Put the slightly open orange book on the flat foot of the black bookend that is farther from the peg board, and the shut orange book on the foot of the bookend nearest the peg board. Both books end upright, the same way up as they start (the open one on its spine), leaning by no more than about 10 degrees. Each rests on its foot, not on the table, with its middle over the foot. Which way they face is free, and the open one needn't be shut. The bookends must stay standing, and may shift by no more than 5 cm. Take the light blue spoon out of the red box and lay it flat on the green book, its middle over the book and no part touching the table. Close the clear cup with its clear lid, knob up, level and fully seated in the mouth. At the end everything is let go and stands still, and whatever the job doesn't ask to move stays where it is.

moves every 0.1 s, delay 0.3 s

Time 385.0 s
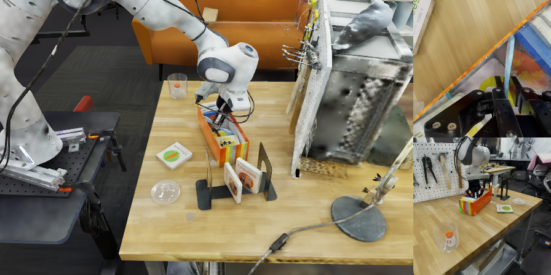C542 R511674452474596511541501591015e428544434

R500498501
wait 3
R499499500501500501484
R499499500501500501484
R499499500501500500488
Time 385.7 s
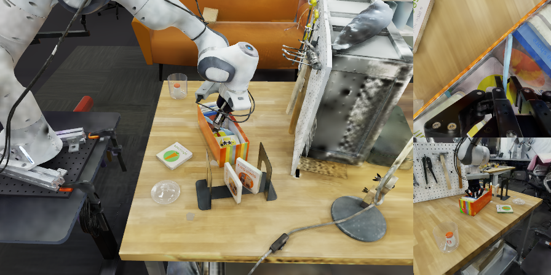C542 R512674452475596511541501591015e428544434

R499499503501500500495
R499499503501500500495
R499499502501500500495
R499499502
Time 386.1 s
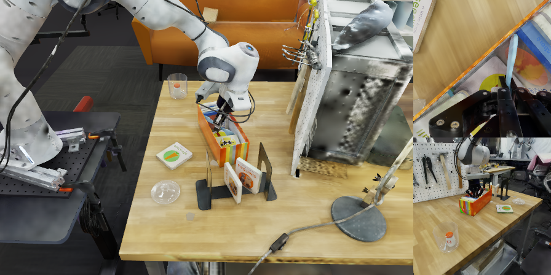C542 R512674451475596510541501591004e428544434

R499499502
R499499502
R499500502
R499499502
R499499502
R499500502
R499500502
R499500502
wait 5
R498495501
R498490500
R497480499
R496472498
R497464497
R497460495
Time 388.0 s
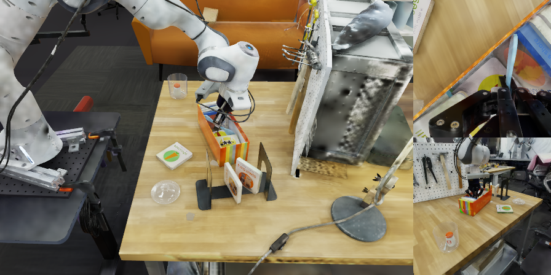C542 R511673452475596511541500591004e427543434

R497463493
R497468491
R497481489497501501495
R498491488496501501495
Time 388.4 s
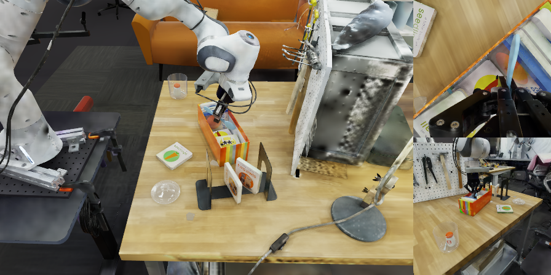C542 R511664454475596513540498591004e425539433

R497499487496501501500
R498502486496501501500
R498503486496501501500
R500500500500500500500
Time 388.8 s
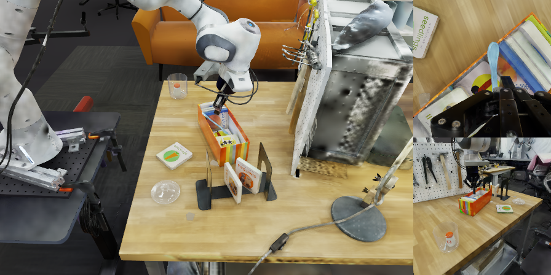C542 R511657455475596514540496592000e422535432

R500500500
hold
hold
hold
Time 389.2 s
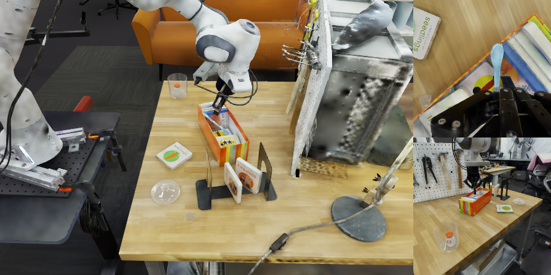C542 R511657455475596514540497591000e422535432

R501500500500500500518
R501500500500500500518
R501500500500500500515
R501500500500500500505
hold
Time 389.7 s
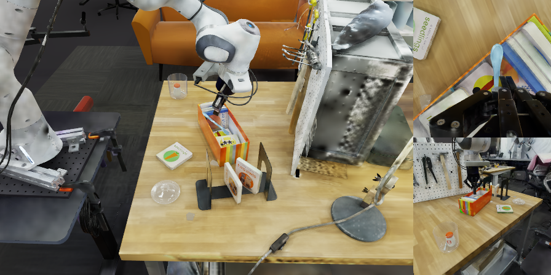C542 R511657455475596514540497592008e422535432

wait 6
R506507498500496500500
R510512496500494499500
R512514495500493499500
R512519495499493499500
R511522495499493499500
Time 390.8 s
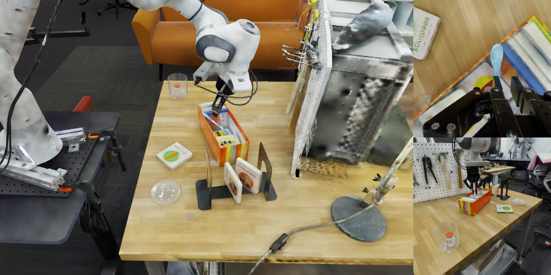C542 R511657455475596514540497592018e422536432

R510523495499493499500
R510522496498494499500
R511521496498494499500
R510520496498495498500
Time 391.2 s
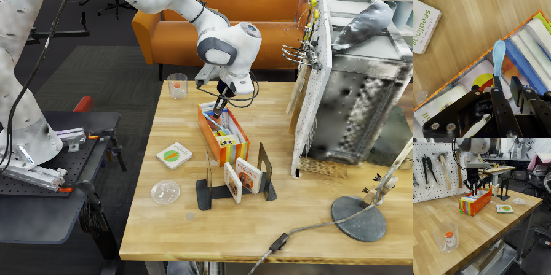C542 R511660454474596514535496594018e423537433

R509519497499496498500
R508518497499497498500
R509515497499498498500
R509512497499498498500
